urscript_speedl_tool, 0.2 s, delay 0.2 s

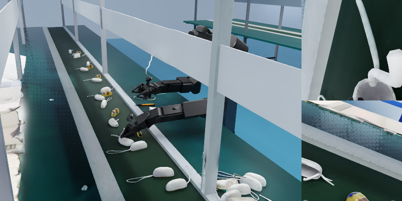R -98 670 1965, -81 4 -58, -57 -28 78, 57. L -151 769 1538, -82 51 -27, 37 83 42, 3. Camera 808, 0 34 94, 100 0 0

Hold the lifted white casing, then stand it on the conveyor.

speedl(in_tool([0.025, -0.043, 0.014, 0.25, 0.38, -0.37]), a=5) # right
rq_move(107) # right
speedl(in_tool([0.054, -0.022, -0.072, -0.27, 0.53, -0.33]), a=5) # left
rq_move(255) # left
